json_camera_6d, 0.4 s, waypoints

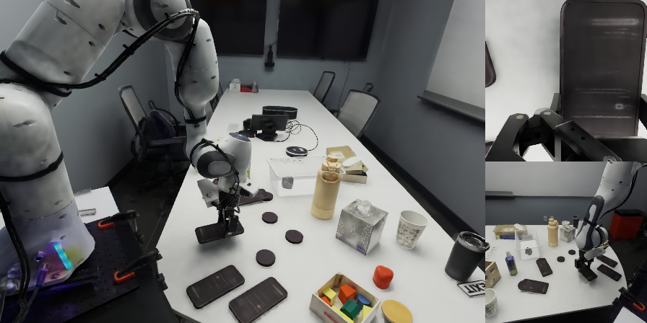R -66 239 903, -17 91 37, -37 -41 84, 77. Camera 653, 3 -90 -43
{"arm": {"position": [-0.066, 0.239, 0.903], "rotation": [-0.915, -0.006, -0.404, -0.367, -0.408, 0.836], "gripper": 0.077}}

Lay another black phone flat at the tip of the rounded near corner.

{"arm": {"position": [-0.154, 0.278, 0.802], "rotation": [-0.811, 0.063, -0.582, -0.560, -0.372, 0.740], "gripper": 0.037}}
